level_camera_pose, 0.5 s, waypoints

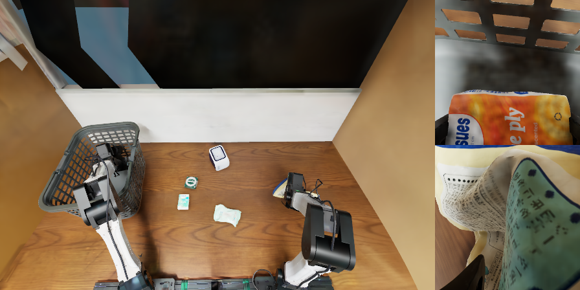R 399 814 384, 51 79 34, -31 53 -79, 39. L -513 798 568, -19 79 58, 96 3 27, 70. Camera 871, 1 74 67, 100 -1 0
R600703346551579534469553421039 L372699392481579558596503527070

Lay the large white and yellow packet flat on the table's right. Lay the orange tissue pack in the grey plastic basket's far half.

R600710342550582527468547418053 L372707390483581556596500529097
